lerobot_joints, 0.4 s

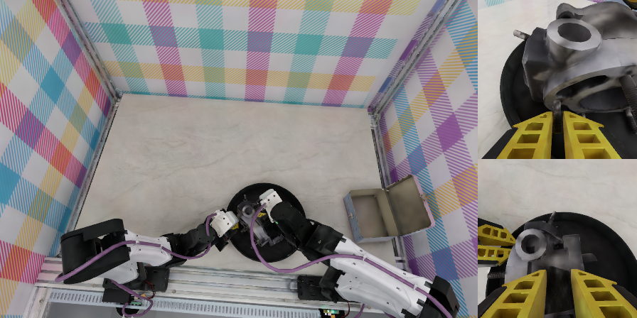R joints 55 54 36 -27 12 10, 193 -89 148, 55 45 -70, 64 -77 2, 21. L joints -66 84 15 41 -16 -8, 180 8 68, 59 -67 -46, -75 -66 0, 8. Camera -90 -10 1000, 48 1 -88, 5 -100 1
{"right_j1.pos": 55.3, "right_j2.pos": 54.2, "right_j3.pos": 35.9, "right_j4.pos": -27.0, "right_j5.pos": 11.6, "right_j6.pos": 10.1, "right_grip.pos": 23, "left_j1.pos": -66.3, "left_j2.pos": 84.0, "left_j3.pos": 14.8, "left_j4.pos": 41.3, "left_j5.pos": -15.8, "left_j6.pos": -8.1, "left_grip.pos": 8}

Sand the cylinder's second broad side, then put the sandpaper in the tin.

{"right_j1.pos": 69.0, "right_j2.pos": 60.3, "right_j3.pos": 37.2, "right_j4.pos": -28.2, "right_j5.pos": 21.3, "right_j6.pos": 20.7, "right_grip.pos": 17, "left_j1.pos": -66.3, "left_j2.pos": 84.0, "left_j3.pos": 14.8, "left_j4.pos": 41.3, "left_j5.pos": -15.8, "left_j6.pos": -8.1, "left_grip.pos": 3}
